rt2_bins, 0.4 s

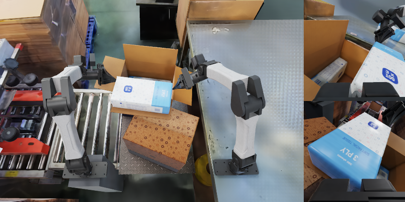R 405 -91 384, -13 85 -52, 89 33 31, 0. L 458 241 390, 19 -96 -22, -90 -26 35, 0. Camera -122 46 1212, 48 -1 -88, -2 -100 0

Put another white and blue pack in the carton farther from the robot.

0 127 124 127 127 129 127 255 129 131 129 129 128 128 255
